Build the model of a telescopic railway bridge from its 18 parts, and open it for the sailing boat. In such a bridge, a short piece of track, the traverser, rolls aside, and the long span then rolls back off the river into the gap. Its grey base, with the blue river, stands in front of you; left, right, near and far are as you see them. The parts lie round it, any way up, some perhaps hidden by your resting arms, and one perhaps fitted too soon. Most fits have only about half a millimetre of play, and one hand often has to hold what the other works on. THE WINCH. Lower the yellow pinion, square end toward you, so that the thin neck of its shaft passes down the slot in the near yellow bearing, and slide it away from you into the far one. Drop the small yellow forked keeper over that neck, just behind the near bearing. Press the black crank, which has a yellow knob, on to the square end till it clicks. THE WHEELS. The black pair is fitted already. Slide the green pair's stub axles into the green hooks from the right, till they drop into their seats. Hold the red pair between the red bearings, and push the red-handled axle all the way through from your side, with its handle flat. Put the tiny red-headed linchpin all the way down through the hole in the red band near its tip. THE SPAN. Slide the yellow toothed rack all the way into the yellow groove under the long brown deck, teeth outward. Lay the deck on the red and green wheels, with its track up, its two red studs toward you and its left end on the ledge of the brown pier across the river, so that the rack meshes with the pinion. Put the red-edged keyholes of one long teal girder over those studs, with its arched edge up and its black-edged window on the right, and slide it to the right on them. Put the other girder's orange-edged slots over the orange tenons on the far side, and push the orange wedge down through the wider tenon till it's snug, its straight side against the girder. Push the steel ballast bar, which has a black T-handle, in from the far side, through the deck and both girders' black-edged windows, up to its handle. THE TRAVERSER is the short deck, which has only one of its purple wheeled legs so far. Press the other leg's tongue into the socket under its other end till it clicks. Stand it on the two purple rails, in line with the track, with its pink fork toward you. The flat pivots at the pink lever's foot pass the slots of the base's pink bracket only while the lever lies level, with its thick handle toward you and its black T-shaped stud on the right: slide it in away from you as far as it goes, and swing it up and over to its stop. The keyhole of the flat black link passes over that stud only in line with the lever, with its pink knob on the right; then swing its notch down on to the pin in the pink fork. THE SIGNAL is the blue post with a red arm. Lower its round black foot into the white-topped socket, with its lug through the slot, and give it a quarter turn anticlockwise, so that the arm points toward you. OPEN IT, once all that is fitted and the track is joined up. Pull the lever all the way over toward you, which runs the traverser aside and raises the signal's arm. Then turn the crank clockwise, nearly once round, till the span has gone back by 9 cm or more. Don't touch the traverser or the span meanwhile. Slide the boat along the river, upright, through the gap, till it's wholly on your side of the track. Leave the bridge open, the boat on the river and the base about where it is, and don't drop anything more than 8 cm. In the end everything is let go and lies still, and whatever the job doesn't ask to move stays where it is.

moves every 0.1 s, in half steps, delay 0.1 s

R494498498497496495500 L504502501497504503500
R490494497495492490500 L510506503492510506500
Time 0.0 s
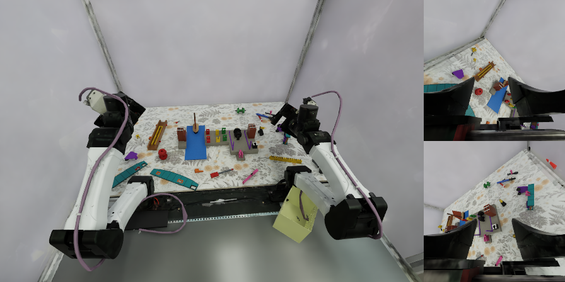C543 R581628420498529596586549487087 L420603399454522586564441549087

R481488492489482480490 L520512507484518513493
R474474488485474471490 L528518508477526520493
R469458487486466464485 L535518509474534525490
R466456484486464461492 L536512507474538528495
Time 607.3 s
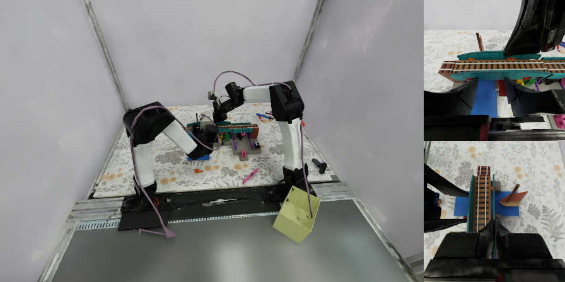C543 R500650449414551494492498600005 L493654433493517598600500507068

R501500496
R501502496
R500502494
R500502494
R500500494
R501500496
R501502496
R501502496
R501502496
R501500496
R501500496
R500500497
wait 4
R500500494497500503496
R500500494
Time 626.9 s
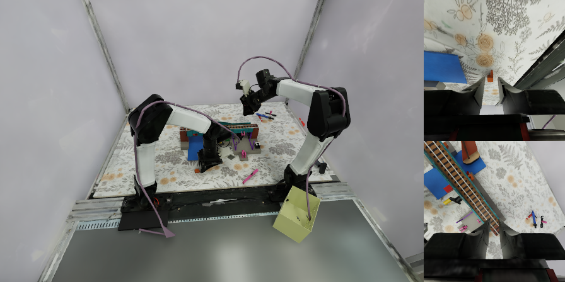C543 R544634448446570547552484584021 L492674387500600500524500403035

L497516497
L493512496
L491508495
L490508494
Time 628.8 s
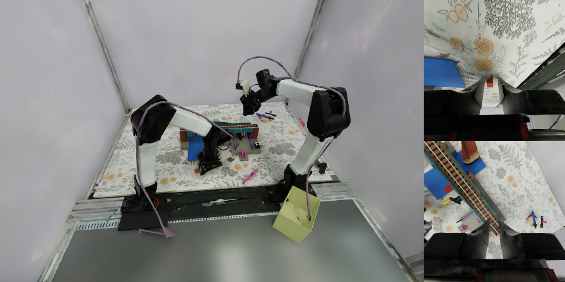C543 R544634448446570547552484584021 L491678386500600500524500403035

hold
hold
L500504500
L500504500
L500504500
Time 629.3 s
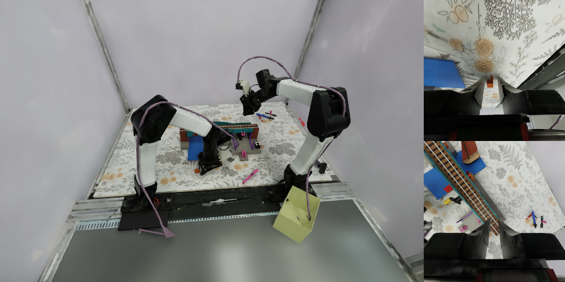C543 R544634448446570547552484584021 L491679386500600500524500403035

hold
hold
hold
L500500500500500500465
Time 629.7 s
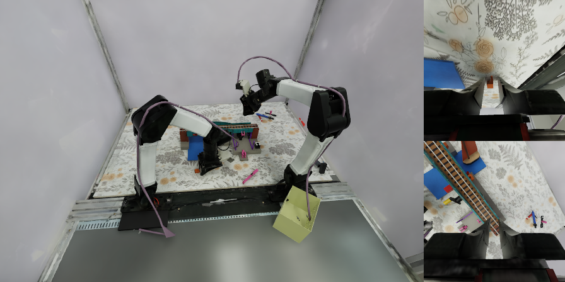C543 R544634448446570547552484584021 L491679386500600500524500403035

L500500500500500500465
L500500500500500500477
L500500500500500500493
L500500500500500500493
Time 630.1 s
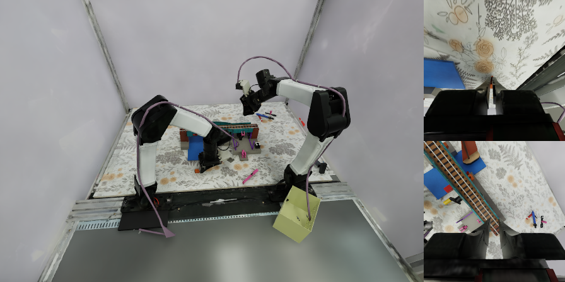C543 R544634448446570547552484584021 L491679386500600500524500403007

L500500500500500500493
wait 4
L500492500
L498484499
L502464501500496497493
L505446504498490496493
L515436513496476489493
L526426525494464482493
L532428533492452475493
L532430533490448475493
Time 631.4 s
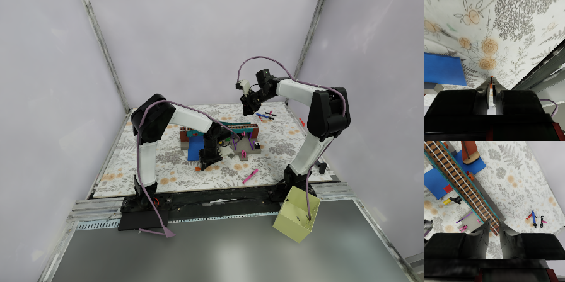C543 R544634448446570547552484584021 L493674390503600498534497406007

R498500490504498498500 L536432531488446474493
R494498482507498498500 L541432530485446474493
R493492459516496493500 L542434531484446473493
R491486437526496488500 L542436531482446474493
